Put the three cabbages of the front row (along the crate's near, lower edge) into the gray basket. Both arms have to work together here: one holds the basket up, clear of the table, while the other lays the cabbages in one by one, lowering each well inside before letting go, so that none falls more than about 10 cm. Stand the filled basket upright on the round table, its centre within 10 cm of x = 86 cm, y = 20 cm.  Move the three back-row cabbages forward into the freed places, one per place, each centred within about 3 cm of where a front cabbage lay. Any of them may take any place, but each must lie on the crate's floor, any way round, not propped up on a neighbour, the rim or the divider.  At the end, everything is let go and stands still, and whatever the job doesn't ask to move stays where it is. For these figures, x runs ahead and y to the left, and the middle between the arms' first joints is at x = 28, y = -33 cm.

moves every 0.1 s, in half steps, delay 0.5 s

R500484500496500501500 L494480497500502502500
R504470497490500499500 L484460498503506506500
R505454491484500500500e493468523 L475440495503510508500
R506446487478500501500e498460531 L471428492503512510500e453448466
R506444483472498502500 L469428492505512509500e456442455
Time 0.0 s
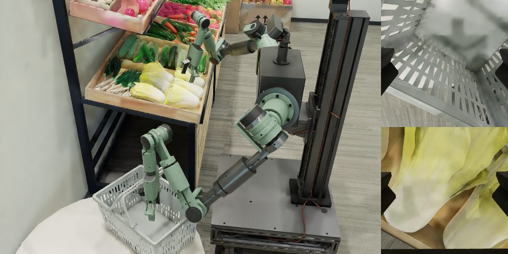C535 R495768754472596501449484585077e536751790 L467796528503600498515502599077e506770508

R505444477466498502500 L473432491503512508500
R504450471464498503500e521490525 L479452497503508508500
R504456469464498501500e537492536 L486468500503506506500e486468468
R503472479474498499500 L492484501e494472456
R502484488484500500500 L498496502
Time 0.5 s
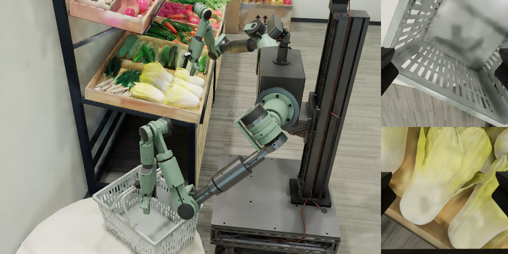C535 R495757752469594489450494586077e535745794 L463783525498600500521501598076e499763504

R503494494490500499500e518500516
R504500497e516496516 L499500504e499494490
R504502499 L497500504e499494492
L497498504
hold
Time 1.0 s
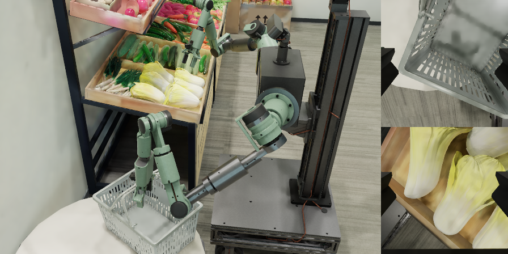C535 R496745746466586463449516585077e539743798 L459773523495600501526500597076e493754497

hold
hold
hold
hold
hold
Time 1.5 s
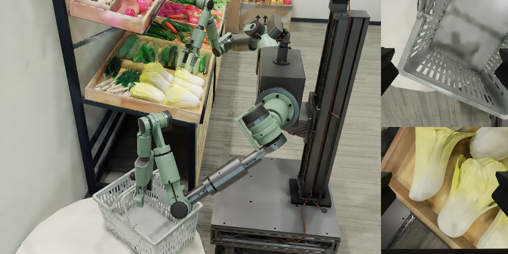C535 R496744746466585460449518584077e541743799 L459773524494600502526500596076e494754496

L498498502e498496500
L492490513500498502500e492486497
L481480525501496504500e481474494
L474472536499494506500e475460493
L471466544499492508500e470448490
L474464550501492508500e468438488
L477462553503488506500e466428484
L483464553503482504500e468420484
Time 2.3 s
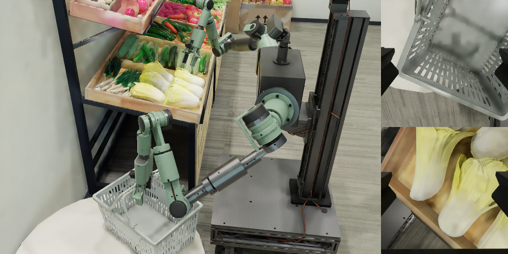C535 R496744746466585460449519584077e541743799 L458772526493600502526500597076e492751495

L488470548500478502500e470414484
L494474545502474500500e476410483
L500480534503468496500e481410478
L506484531505462493500e487410479
L511490519503458492500e493410479
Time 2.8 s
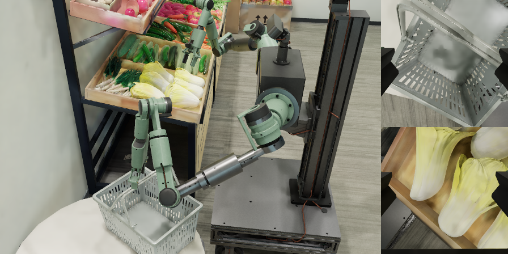C535 R496744746466585460449519584077e541743799 L451763539487599502515500599076e484735492

L511494511503456490500e499416478
L511496507504452487500e503422477
L511496505505452489500e507430477
L510498503507454489500e511440478
L508498499507456489500e513448478
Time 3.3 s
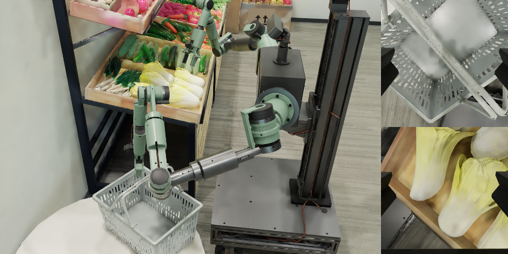C535 R496744746466585460449519584077e541743799 L452759550491600500483498599076e479712487

L506498497505460489500e512456482
L502496498503466492500e511466489
L500496500503476496500e509476491
L500498500502486498500e505486493
Le502496498
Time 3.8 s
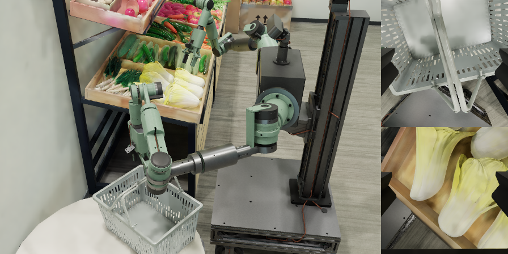C535 R496744746466585460449519584077e541743799 L456758551502600503441498581076e480694481

hold
hold
hold
hold
R501502504e504498503
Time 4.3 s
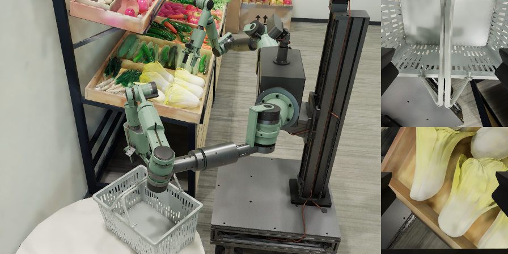C535 R496744746466585460449519584077e541743800 L457758551506600507424500565076e482687478

R502504514500506498500e516498512
R506506529499516496500e532494526
R510508543499522496500e549490538
R511508555501526494500e565484548
R515506567501530492500e578472556
R520502576503534494500e590462559
R523498582505536493500e599448562
R523492584507538495500e601430559
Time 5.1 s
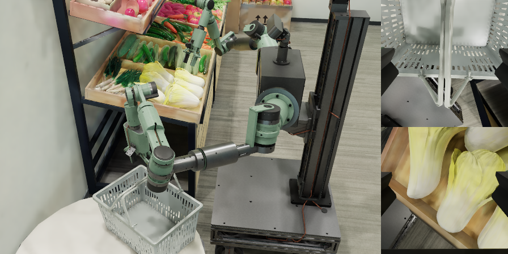C535 R497745750465586462456521587077e547742803 L457758551506600507424500565076e482687478

R521484582509538495500e598412554
R518478574511534494500e587394547
R515472565516532496500e576376538
R506466550516528496500e556364525
R496466533518522496500e534352514
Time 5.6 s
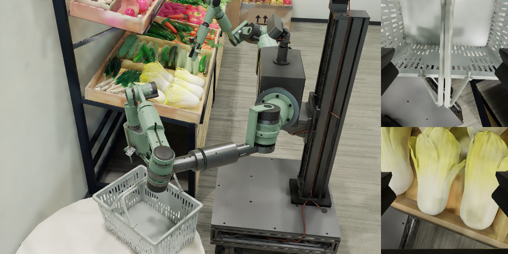C535 R501745769460588475487521597077e568731818 L457758551506600507424500565076e482687478

R487472510518516496500e510350501
R478480489515510494500e486350488
R472492467513506492500e460358475
R471512447511502491500e437372466
R470526427507496489500e418392456
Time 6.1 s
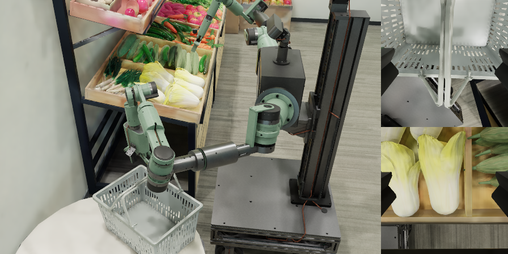C535 R503737785459591498517510598077e587701827 L457758551506600507424500565076e482687478

R474546411504494485500e400410448
R483560399500492486500e392434446
R494574392496490482500e390456444
R508580390493490481500e388474442
R520582390493492481500e392492444
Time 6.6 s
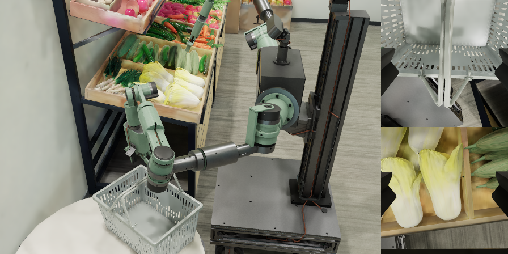C535 R496735777464593511525498597077e579666822 L457758551506600507424500565076e482687478

R529580395491492481500e402506446
R534572405489492481500e417516452
R536562419490496483500e430520461
R534550435492498487500e445522467
R528536452494496489500e460518475
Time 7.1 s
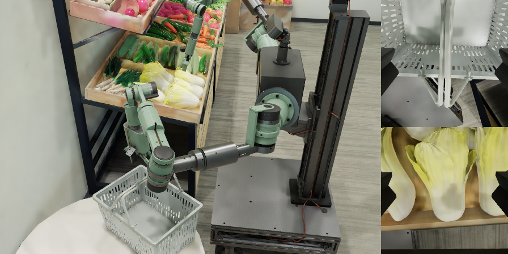C535 R494752748477597506518498598077e552652808 L457758551506600507424500565076e482687478

R517518474497498494500e478510487
R507508489e491504495
hold
hold
hold
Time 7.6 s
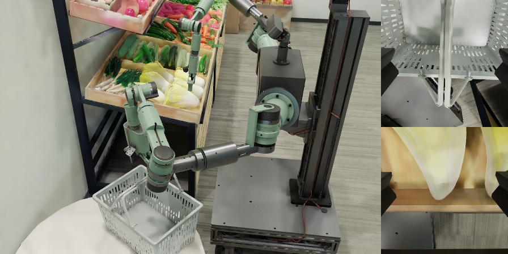C535 R502768726491600497514504599077e533655797 L457758551506600507424500565076e482687478

hold
R495518505504500499500 L501520504500504500500
R489536509506498499500 L503540506500506500500
R489554509506498499500 L505556505500506500500
R491568509506500499500 L505568505
R497560504 L504560503
R498546502 L502546502
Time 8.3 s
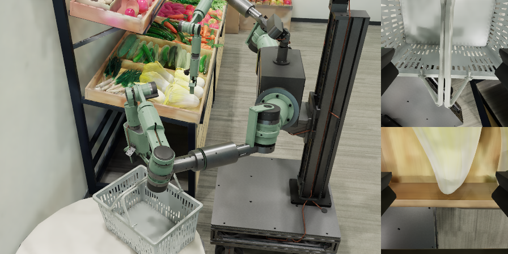C535 R504771724493600496513505599077e529657795 L457758552506600507424500565076e482687478

R498534500 L502534502
R500526500e488504487 L502526502
R500514500e492498489 L502514500
hold
hold
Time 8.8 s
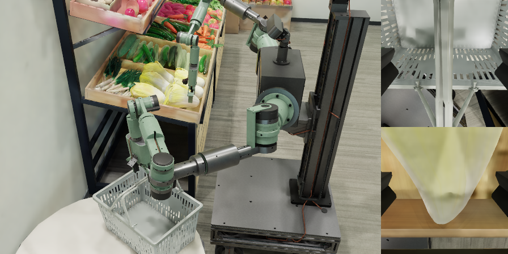C535 R502785725494600500512501599077e522662791 L457773553506600507426500567076e482693478

hold
hold
R500500500500500500460 L500500500500502500460
R500500500500500500460 L500500500500502500460
R500500500500500500460 L500500500500500500460
